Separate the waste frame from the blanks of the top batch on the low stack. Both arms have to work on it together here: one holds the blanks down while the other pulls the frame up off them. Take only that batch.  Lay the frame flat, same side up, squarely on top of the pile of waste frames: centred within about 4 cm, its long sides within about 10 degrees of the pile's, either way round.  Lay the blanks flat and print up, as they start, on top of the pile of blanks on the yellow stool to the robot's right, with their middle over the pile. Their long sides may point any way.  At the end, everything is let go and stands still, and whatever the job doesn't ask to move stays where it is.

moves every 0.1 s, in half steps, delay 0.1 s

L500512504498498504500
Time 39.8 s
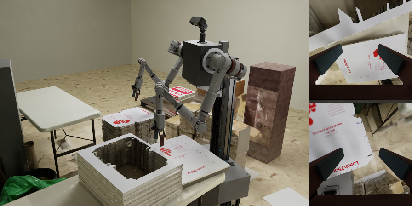C520 R455695808475596493468499595079e521683848 L505692611499600501466499594079e568671626

R504502495 L507526507495494508500
R504502495 L508558516492490514500
L507582522488484522500
L505604523487482525500
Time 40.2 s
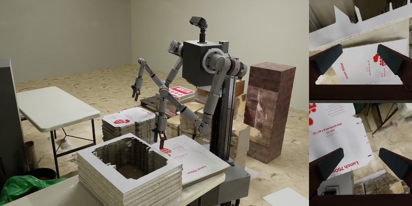C520 R455695808474596493468499595079e521683848 L504699612488599495461500592079e577677630

L499614522487484525500
L498608515488486522500e612538567
L496598512490488518500e594526564
L499572510495490510500
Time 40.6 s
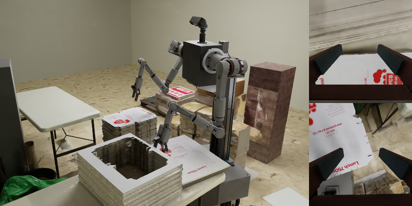C520 R455695808474596493468499595079e521683848 L501717615471594483452500588079e598686640

L504548507498494504500
L504522502
L506508501
L503504501
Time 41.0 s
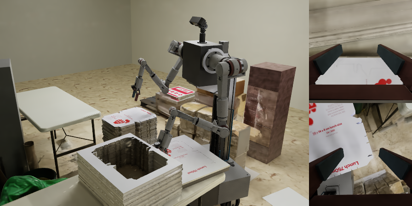C520 R455695808474596493468499595079e521683848 L500726616465591479448500585079e606688646

L503504501
L506504501
L504504500
hold
hold
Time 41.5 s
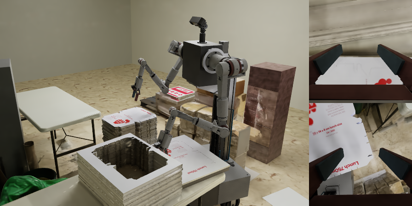C520 R455695808474596493468499595079e521683848 L500727616466592479448500585079e607688646

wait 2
L500514500
L503528501
L506532501501498497500
L504534500
L510518505
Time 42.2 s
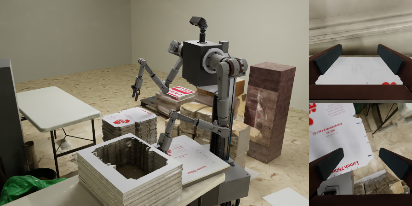C520 R455695808474596493468499595079e521683848 L500732617467592480447500585079e608688647

L521506511
L538502523508500490500
L552502534513500480500
L558502537514500477500
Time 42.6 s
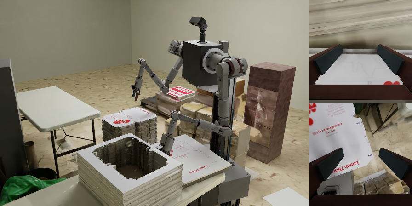C520 R455695808474596493468499595079e521683848 L507734619472594482446500584079e610688648

L560502540516500476500e483500522
L561502542517500475500e480500524
L561502542517500475500
L548500531512500481500
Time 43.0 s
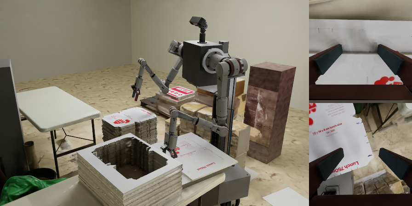C520 R455695808474596493468499595079e521683848 L520735628490599494447500585079e606688652

L534500524508500486500
L517502513505500492500
L505502504
hold
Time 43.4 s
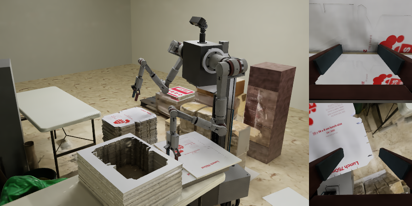C520 R455695808474596493468499595079e521683848 L526735632498600499447500585079e604688653

hold
R508500486497500499460 L491488494495498503500
R515500472495502496460 L483478487490496506500
R533502439489504493460 L479476489475490516500
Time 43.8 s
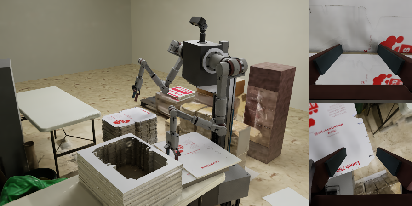C520 R456695806475596491469500595060e522683846 L525734631498600497446501584079e605688654

R546502412483506492460 L481478493458484524500
R558504393481506488466 L489482502449480527500
R565504384479506489479 L488480500442478532500
R568504382479504489500e549510434 L503474508440488533500
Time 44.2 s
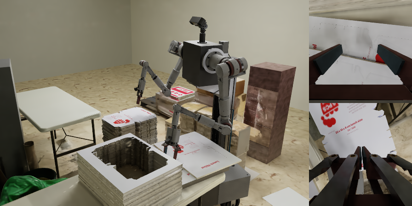C520 R465696787481596481474514596002e527685833 L521728628482591462432516571079e616689659

R572506385481504488500e553508441 L514470515439498531500
R571510387482506490500 L546462525443522526500
R574510385482504490500 L572452535447546517500
R578512387482504490500 L592456537448552511500e654446388
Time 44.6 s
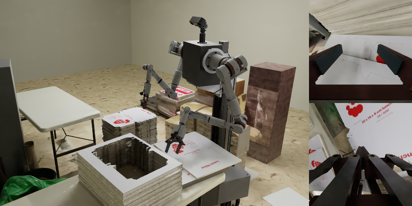C520 R478697766486594469479528594000e537687822 L524721631464564432428527564079e634687660

R578512390482504490500 L596458541449554508500
R581514393484504489500 L606468545448556504500
R581516393484504489500e561496485 L612472548448556504500
R583518394485504491500e554496499 L619480551449554501500e594406416
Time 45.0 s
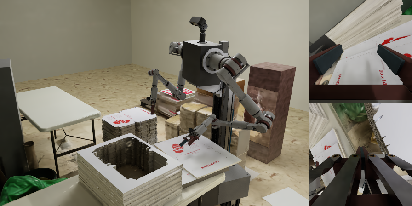C520 R493699742491590458485541590000e554686812 L543710638433532433452550572079e662674635

R581520400487502491500 L623488553450552498500e583408436
R587520398487502491500 L627500553452548495500
R587522398489504493500e548494501 L624504552453546492500
R590524402490502492500e531496509 L624510552456542490500e540440470
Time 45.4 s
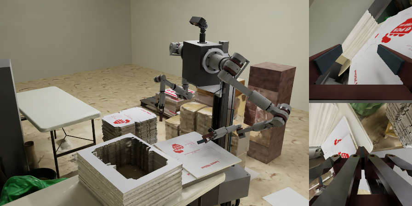C520 R512704717495585447492553585000e569684810 L571707651409509459481578560079e678655619

R587526406491500494500 L625516554459538490500e542444488
R589526404490502495500 L624518552457536491500
R592526405489502493500e525494499 L624516555459538490500
R591530408491502494500e506498499 L620518552459538490500
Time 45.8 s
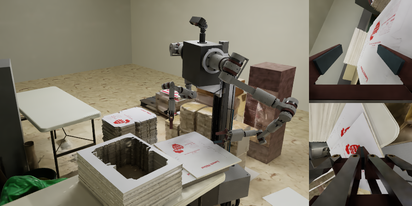C520 R530709696497580440496560580000e577682809 L597709663401505484500594534079e684646614

R584532412492502495500 L619520551460536492500e520472497
R576538422495500496500 L585540541468530494500e511494510
R568544432496500498500e494498487 L555560532475524497500
R554548443e476506492 L516578518484516501500
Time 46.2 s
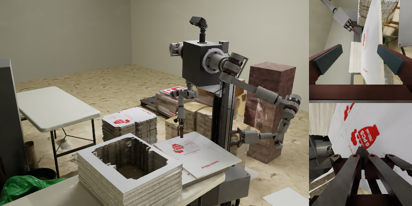C520 R547716678499577436500564577000e580681807 L619716673401509507510599506079e686642614

R543552452 L489588512491510501500
R531542467 L480568505495504503500
R523528476e477504493 L485546502497502502500e472542515
R510516489e473508498 L492522503e479524501
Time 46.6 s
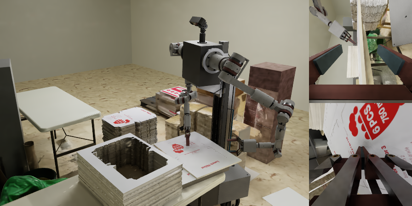C520 R555726669499576436500564576000e578681805 L618731675401509513509600499079e683651620

R501504497 L497506502
hold
hold
hold
R498502501 L487500501501500502460
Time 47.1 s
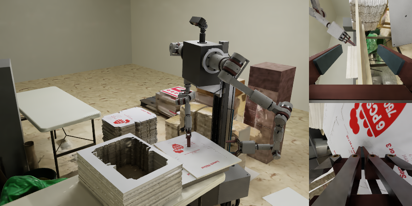C520 R556726668499576435500565576000e575682804 L617733675401509513509600498079e680654620

R500506500 L473500503502500503460
R500510500e473508505 L457498506501500506468
R500512500e464512506 L443496507500500507488
R496514500 L437496509500500507500
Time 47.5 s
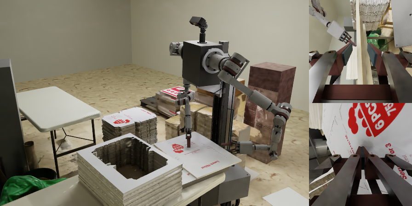C520 R556728668499576435500565576000e573683805 L611733676401506513506600499037e678656620

R498514501 L436496507501500509500
R500510500 L449496506501500506500
R501508502e472506504 L464498503500500504500
R501506502e472506504 L483498503
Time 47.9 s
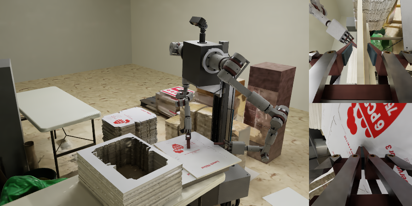C520 R556729667499576435500565576000e570683806 L600732677401501513501600500038e675659619

R498504501 L494500501
hold
hold
R499504503
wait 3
L500500500500500500463
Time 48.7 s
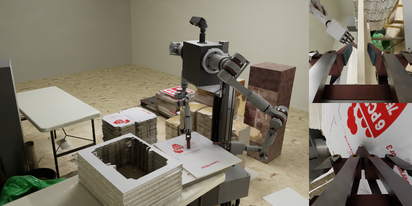C520 R556729667499576435500565576000e567684806 L598732678401500513500600500038e674659619

L500500500500500500463
L500500500500500500475
L500500500500500500492
L500500500500500500492
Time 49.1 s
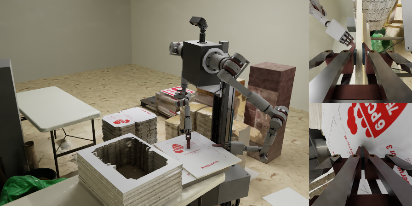C520 R556729667499576434500566576000e566684806 L598732678401501514501600499009e674659619

L500500500500500500492
L500488500501500502492
L500476500500500504492
L500466500500500507492
L500460500500500507492
L500460500500500507492
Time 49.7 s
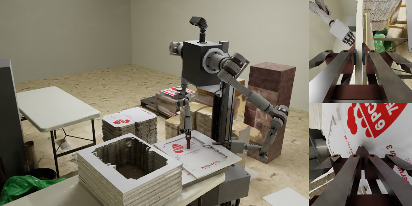C520 R556729667499576434500566576000e566684806 L598727678401498513498600501009e675658618

L502460499498500508492
L500464500499500506492
L500468500499500506492
L502482499
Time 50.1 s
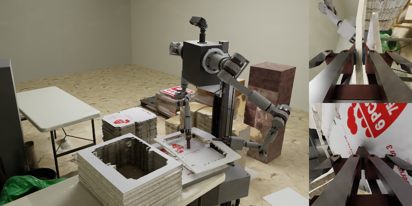C520 R556729667499576434500566576000e566684806 L598719678401493513493600502009e676656616

L500496500
hold
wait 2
R499486503497500499532
R499470506494500499532
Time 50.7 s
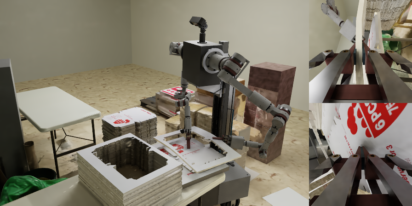C520 R556729667499575434500566575003e566684806 L598718678401492513492600501009e676656616

R500434512487500499526
R502404515481500500508e492510536
R514406534478502502500e506512562
R526420550475504501500
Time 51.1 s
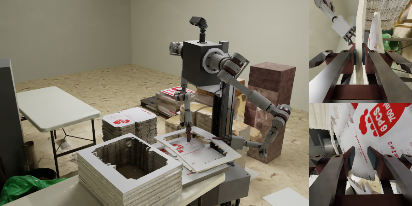C520 R556714670499568427500573568031e568686814 L598718678401492513492600501009e676656615

R550456580472510501500 L487496491
R568482601469514503500 L474492481498496501492
R584500615472514504500 L450476461497490502492
R585502617472514504500e620424677 L427462447497488502492
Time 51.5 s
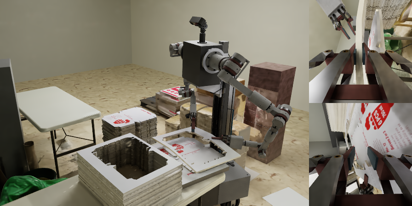C520 R566704687491549413503587549031e580683841 L594716675401492511492600500009e675654613

R584508615469514503500e621400660 L425432443495488508492
R581516615469514500500 L432408448495490510492
R558542586472512501500 L437398452494492509492
R535562556473512503500 L438396454495494508492
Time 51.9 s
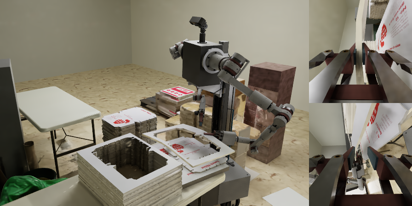C520 R582704708480525405504597525031e602667869 L578701664401487503486599495009e673649604

R502582518477510505500 L423416444
R484596489482508504500 L409438434
R469590472483508506500 L401458428502500499492
R468586468486506504500 L397472425502500496492
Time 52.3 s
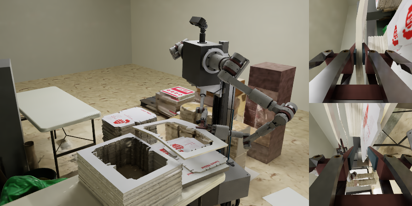C520 R582721712473507404501600507031e606666863 L562686652401485501485599494009e666641590

R474564474489504502500e460546433 L396478424503500498492
R481542481492504503500e467532450 L396478424503500498492
R491520489 L393480423502500496492e431470446
R497506495 L393478423502500496492e430468449
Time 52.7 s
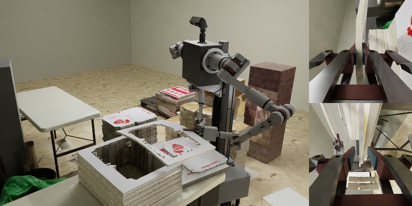C520 R577732708469500405500600500031e600674851 L543683638401488501488599497009e657635580

L392478426503500498492
L394478425503500498492
L397482425
L399488429502500499492
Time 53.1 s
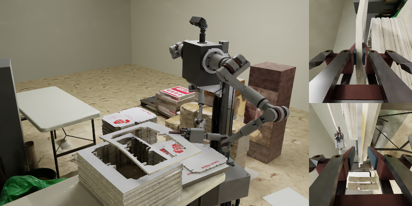C520 R577733707469500405499600500031e600675850 L518679620400492500492600500009e643629571

L404496430503500498492e454492484
L409500434e457498487
L428510448501500497492
L445522461501500494492
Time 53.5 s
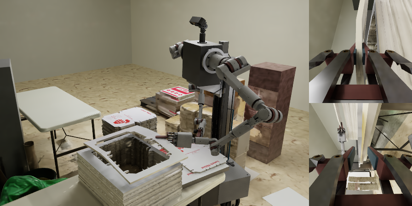C520 R577733707469500405499600500031e600675850 L499680606400495501495600501009e635628568

L471530480500500493492
L489532493500498493492
L497532499500500493492
L499528498502500492492
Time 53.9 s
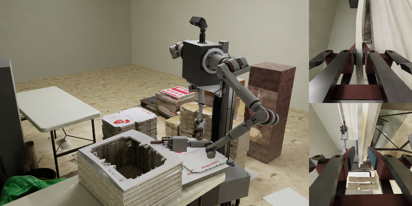C520 R577733707469500405499600500031e600675850 L494687603400500501500600500009e633630569

L499514498
hold
hold
hold
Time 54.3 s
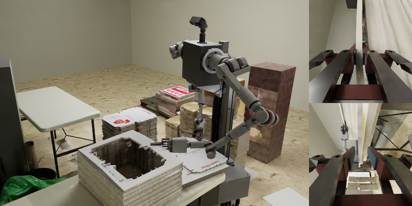C520 R577733707469500405499600500031e600675850 L494689603400502501502600499009e633630569

L497496499509500492524
L496492498517500485524
R496500490 L496486498520500476520
R493498478 L494484499527500467500
R488496465 L504488507524502471500
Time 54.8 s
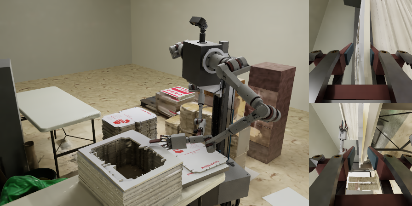C520 R576733706469500405499600500031e599675848 L493687603401517501517598514032e632621565

R488496458 L516494514520500476500
R486496455 L529500524510500486500
R486496455 L536500532
R487496464 L548504539498500504500
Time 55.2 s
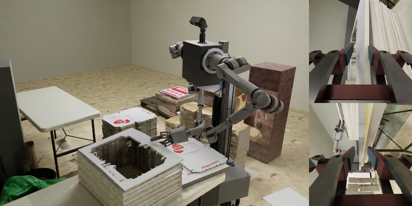C520 R574732698469500405499600500031e598676843 L495685605405529504530592524032e629608561

R489496471 L555506546493500507500
R495498484 L546508540493500507500
R499498494 L534508528496500505500
L518506514e501508502
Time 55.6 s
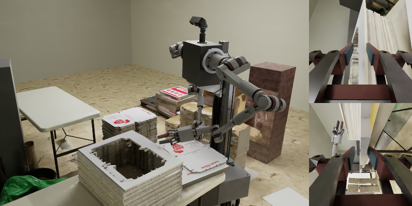C520 R572732692469499405499600500031e597677838 L506686613403525503525595520033e631611562

L505504504
hold
hold
hold
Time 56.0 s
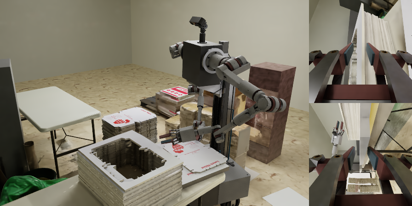C520 R572732692469500405499600500031e597677838 L508687615403525503525595520033e631611562

hold
R498502501500500500469
R500500500500500500469
R500500500500500500481
R500500500500500500493
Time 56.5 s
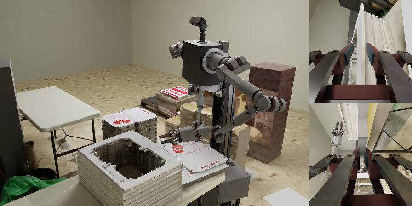C520 R572732692469500405500600500008e597678838 L508687615403525503525595520033e631611562

R500500500500500500493
R500500500500500500493
R499486503494500499493
R499470506486500497493
R497456507480500494493
R497444507475498494493
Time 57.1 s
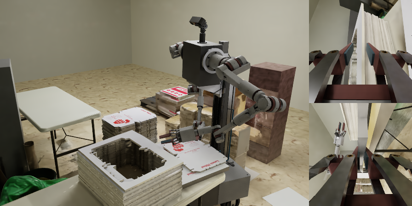C520 R572729693469495405502600494008e596678839 L508687615403525503525595520033e631611562

R499450506478498495493
R499462506482498494493
R499480503491500496493
R500492500
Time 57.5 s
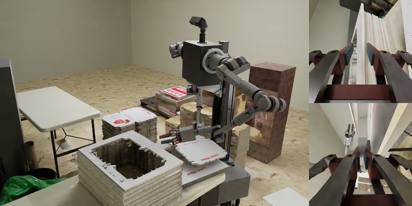C520 R572720695469483406504598481008e594679839 L508687615403525503525595520033e631611562

R499496498
R499496498
R500496500
R500496500
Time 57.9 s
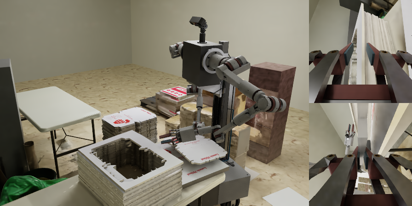C520 R572720695469483406504598481008e594679839 L508687615403525503525595520033e631611562

hold
hold
hold
hold
R490492511
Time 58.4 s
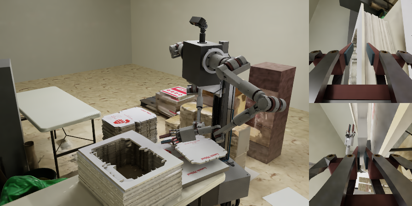C520 R572720695469483406505598480008e595679840 L508687615403525503525595520033e631611562

R482486523500504500493
R462474549500510500493
R446464572500512500493
R435456588500514500493
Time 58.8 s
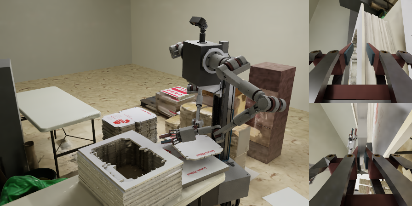C520 R566715702465482408504598480008e596677847 L508687615403525503525595520033e631611562

R431454597500516500493
R428456599500518500493
R426460600501518502493
R425468603501518502493
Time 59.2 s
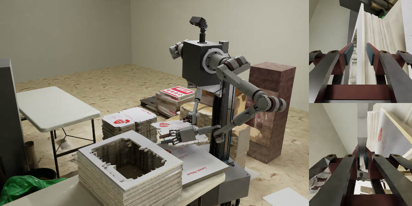C520 R551705721454482413501598479008e599671864 L508687615403525503525595520033e631611562

R424472604500518500493
R424482604502518499493e492470566
R423486603502516499493e489472561
R423492603501516502493
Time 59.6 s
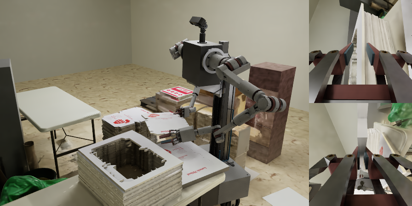C520 R534699743443482420499598479008e600664877 L508687615403525503525595520033e631611562

R422496605501518502493
R422502605502518499493
R422502605500518500493
R422502605501518502493
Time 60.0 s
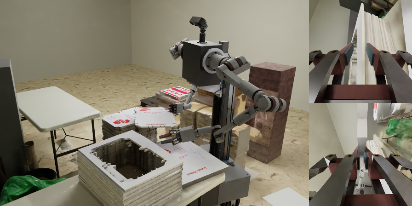C520 R518698765433482428496598479008e599658886 L508687615403525503525595520033e631611562

R421502604503518501493
R421502604502518499493
R420500606500518500493
R429512594503516501493e480492524
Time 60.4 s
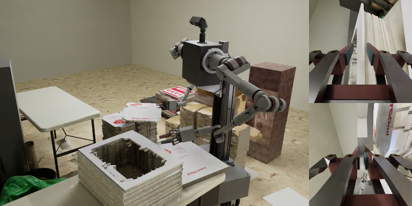C520 R501698787424482438494598480008e597654892 L508687615403525503525595520033e631611562

R438526581504514500493
R462548549510508496493
R482562523513506494493
R494554509516502492493
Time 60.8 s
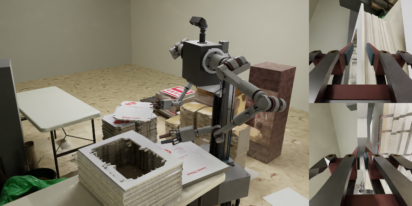C520 R490705801418486444494599485008e595653895 L508687615403525503525595520033e631611562

R498542501520500490493
R498532501520500495493
R499528503516500495493
R499516503510500496493
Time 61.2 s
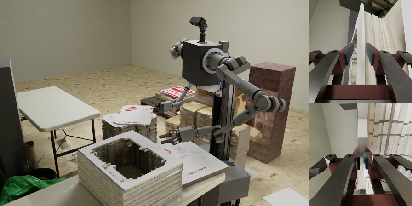C520 R490714801417498444500600497008e596653894 L508687615403525503525595520033e631611562

R499504503
hold
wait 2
R500502500501500502521
R500502500501500502521
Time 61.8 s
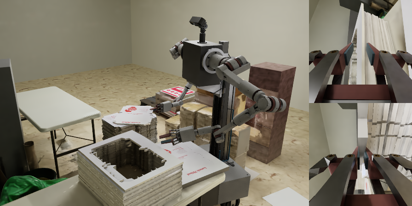C520 R490715801417500444500600499009e596653895 L508687615403525503525595520033e631611562

R500502500500502500518
hold
hold
hold
